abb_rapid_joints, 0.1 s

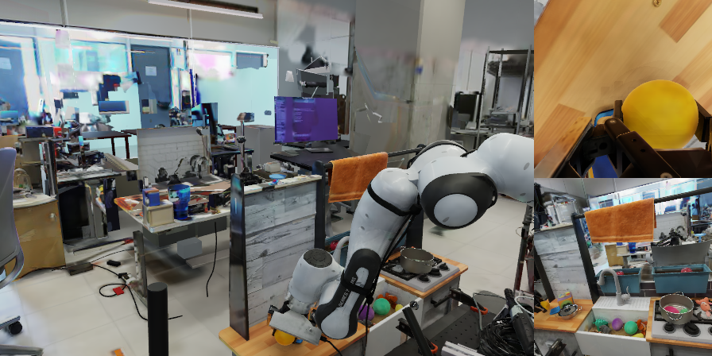R joints 48 67 -20 -97 4 180 86, 627 319 148, 41 -2 -91, 67 68 29, 62. Camera -146 912 860, 80 -55 -23, -57 -82 0
MoveAbsJ [47.9,67.1,-19.6,-96.5,3.8,179.7,86.4], vmax, fine, tool0;
g_MoveTo 61.5;

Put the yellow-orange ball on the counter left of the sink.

MoveAbsJ [47.7,69.5,-19.4,-94.5,4.0,181.6,86.8], vmax, fine, tool0;
g_MoveTo 22.2;
